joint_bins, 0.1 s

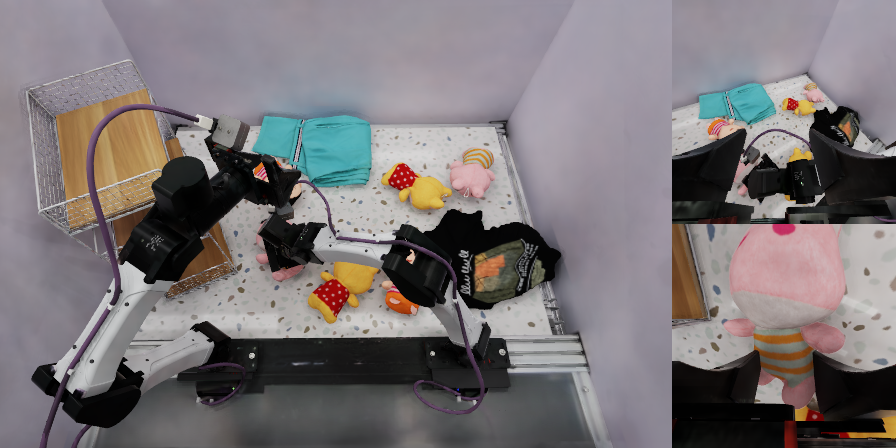R joints 62 125 93 -27 13 39, 249 145 41, 42 34 -84, 38 -91 -18, 64. L joints -33 58 78 -28 0 -11, 270 119 429, 82 -55 -14, -52 -83 19, 89. Camera -150 6 980, 47 0 -88, -1 -100 -1

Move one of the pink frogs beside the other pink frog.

128 127 130 125 128 128 66 128 128 128 128 128 128 255
